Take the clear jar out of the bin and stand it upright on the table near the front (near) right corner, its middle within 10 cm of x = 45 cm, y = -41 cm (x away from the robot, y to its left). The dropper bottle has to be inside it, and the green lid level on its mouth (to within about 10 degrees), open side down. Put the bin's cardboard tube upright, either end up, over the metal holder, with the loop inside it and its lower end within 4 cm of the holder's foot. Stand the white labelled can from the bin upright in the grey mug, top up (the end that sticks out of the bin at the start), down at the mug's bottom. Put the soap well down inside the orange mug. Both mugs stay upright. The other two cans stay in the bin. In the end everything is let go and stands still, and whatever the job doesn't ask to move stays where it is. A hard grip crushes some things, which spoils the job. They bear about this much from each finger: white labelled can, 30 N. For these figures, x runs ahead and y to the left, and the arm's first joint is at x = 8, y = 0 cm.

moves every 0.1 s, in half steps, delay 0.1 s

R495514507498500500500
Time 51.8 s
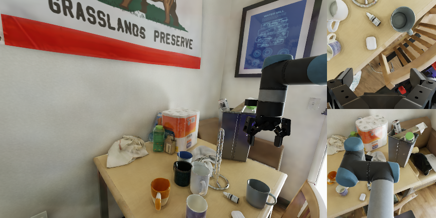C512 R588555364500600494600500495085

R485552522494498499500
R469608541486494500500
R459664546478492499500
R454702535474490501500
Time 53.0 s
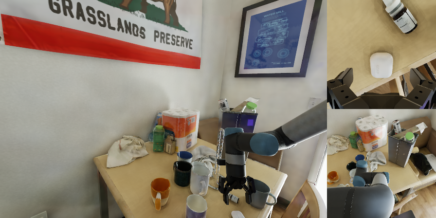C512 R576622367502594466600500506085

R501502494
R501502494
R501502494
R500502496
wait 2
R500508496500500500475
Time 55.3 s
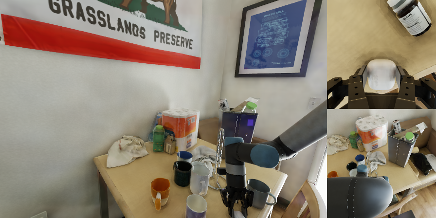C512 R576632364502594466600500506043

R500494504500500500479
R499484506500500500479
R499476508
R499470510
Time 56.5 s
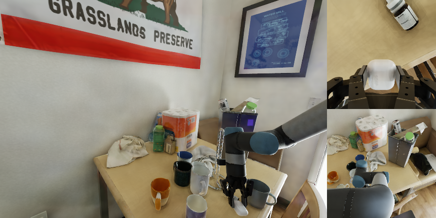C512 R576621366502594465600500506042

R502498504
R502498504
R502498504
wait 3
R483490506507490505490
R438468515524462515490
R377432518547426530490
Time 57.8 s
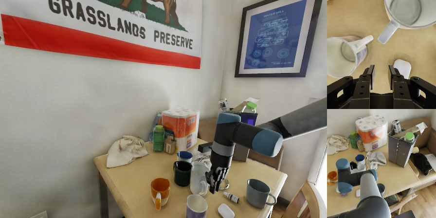C512 R548604368491600499579508561021

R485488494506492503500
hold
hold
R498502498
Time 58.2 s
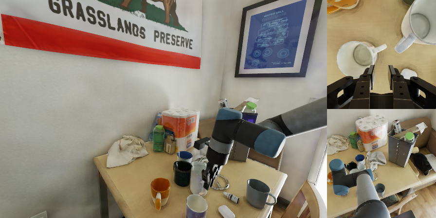C512 R543600367487599504573506568021

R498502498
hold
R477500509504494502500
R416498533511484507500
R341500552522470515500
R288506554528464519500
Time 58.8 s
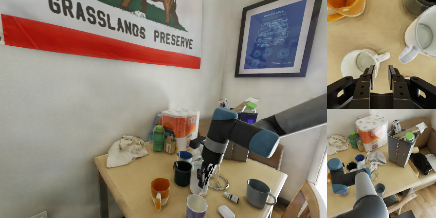C512 R530600372483598509567505574021

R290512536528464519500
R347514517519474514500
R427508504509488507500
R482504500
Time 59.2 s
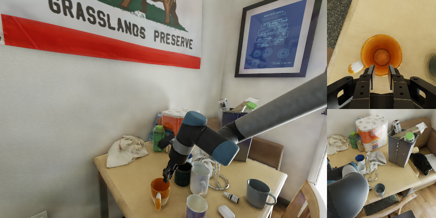C512 R502601377471594518553500585021

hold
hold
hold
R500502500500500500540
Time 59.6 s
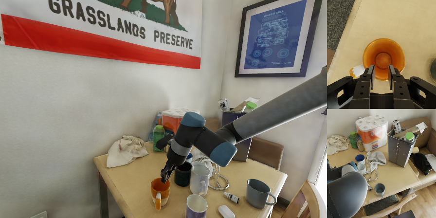C512 R501601377471594518553500585021

R500500500500500500540
R500500500500500500540
R500500500500500500527
R500500500500500500515
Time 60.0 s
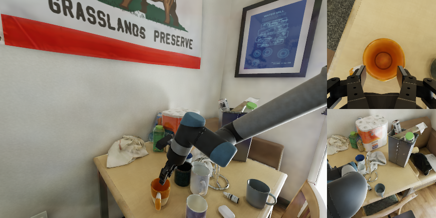C512 R501602377471594518553500585053

hold
hold
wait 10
R530498499498504498500
R601490494493518493500
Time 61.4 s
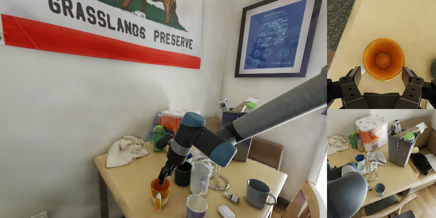C512 R502602377471594518553500585062

R688488477487534488500
R737492455483544486500
R724504439485542486500
R657508450489530491500
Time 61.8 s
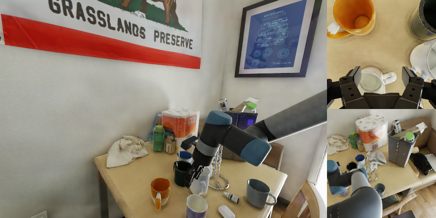C512 R533601371481597515569502573062

R573506474496514496500
R521502496
hold
hold
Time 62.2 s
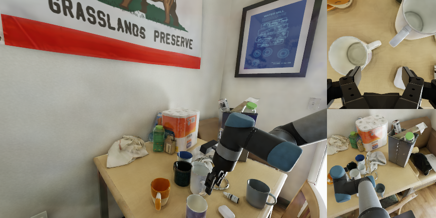C512 R548602366486598514575502566062

hold
R526528503500512500500
R581588499498536498500
R631632485497558494500
R626618476497554494500
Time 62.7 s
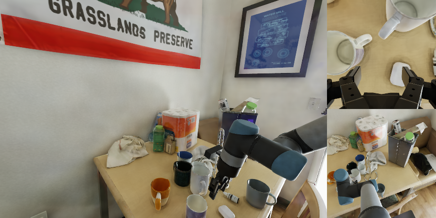C512 R556611366488598515583502556062

R568558484500530496500
R519516496500508500500
hold
hold
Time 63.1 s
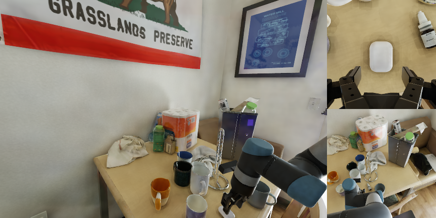C512 R568622363493599515592500540062

hold
hold
R500508502
R498518504
R497526506
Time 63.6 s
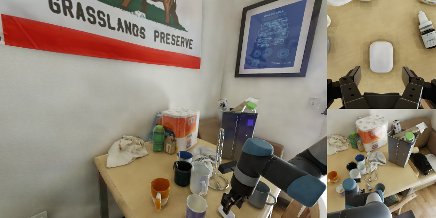C512 R568623363493599516592500540062

R498528504
R498526502
R498526502
R498528502
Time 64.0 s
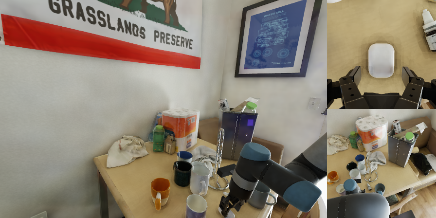C512 R567628364493599516592500540062

R500528500
R500522498
R500514498
R500508498500500500481
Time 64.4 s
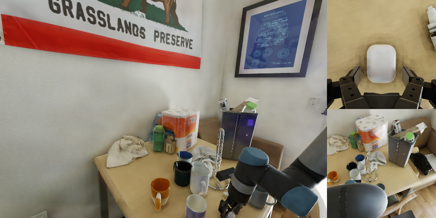C512 R567632365493599516592500540062

R500504498500500500481
R500502498500500500481
hold
R500500498
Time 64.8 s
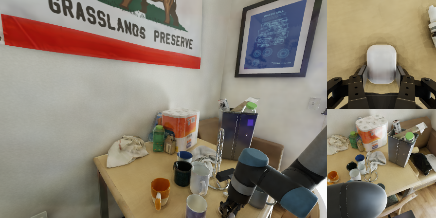C512 R567632365493598516592500540043

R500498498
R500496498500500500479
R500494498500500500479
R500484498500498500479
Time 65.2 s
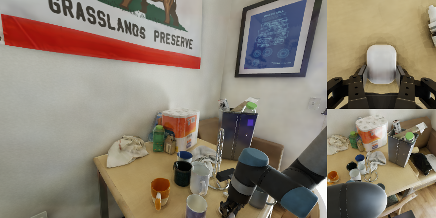C512 R567632364493599516592500540042

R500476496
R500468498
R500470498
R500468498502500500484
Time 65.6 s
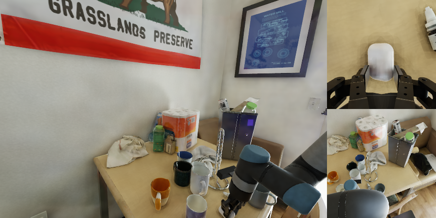C512 R568628364493599515591500540027

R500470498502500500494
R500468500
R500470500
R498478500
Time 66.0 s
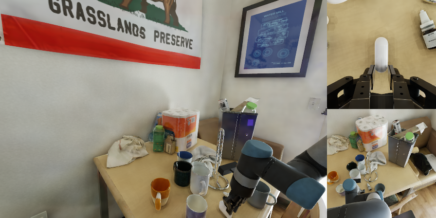C512 R568623363493599516592500540021

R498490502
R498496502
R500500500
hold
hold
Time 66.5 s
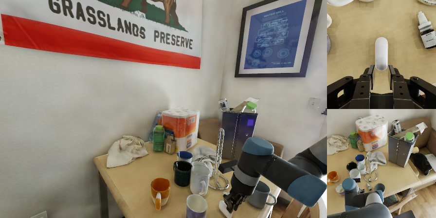C512 R568622363493598516591500540021

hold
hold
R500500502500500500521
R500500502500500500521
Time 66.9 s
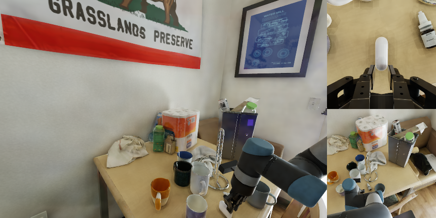C512 R568622363493598516591500540021

R500500500500500500520
R500498500500500500508
hold
hold
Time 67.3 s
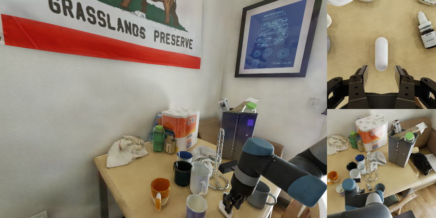C512 R568622363493598516591500540042

hold
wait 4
R497510506
R495518511
R492526515
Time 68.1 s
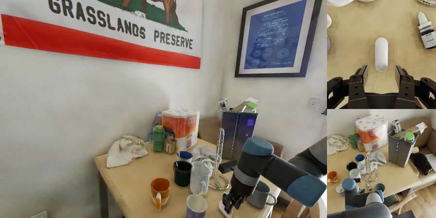C512 R568622363493598516591500540042

R492526515
R492526515
R492526515
R495520511
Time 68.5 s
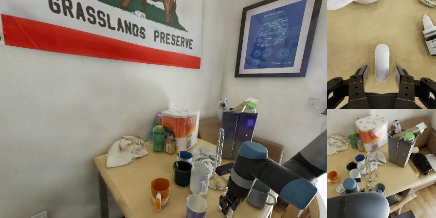C512 R566627366493598516591500540042

R497514508
R500506504500502500479
R500504504500502500479
R500502502500502500479
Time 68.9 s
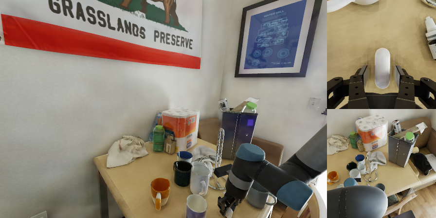C512 R566629367493598516592500540034

R500500502500500500494
R500500500500500500487
R500500500500500500488
R500498500500500500488
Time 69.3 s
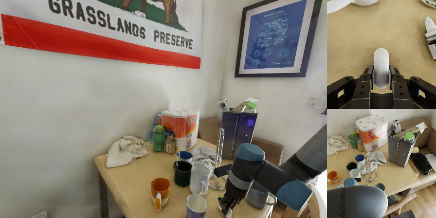C512 R566629367493598516592500540021

hold
R500486500
R500476498
R500466498
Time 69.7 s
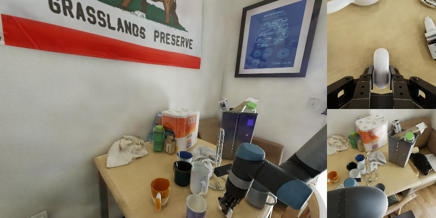C512 R566628367493599516592500540021

R500468498
R500466498
R500468498
R500466498
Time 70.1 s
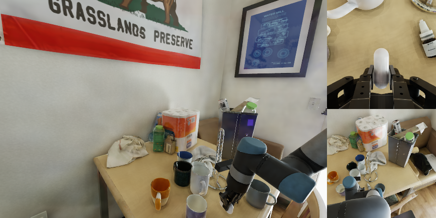C512 R566622367493599516592500540021

R500468498
R500478498
R500490500
hold
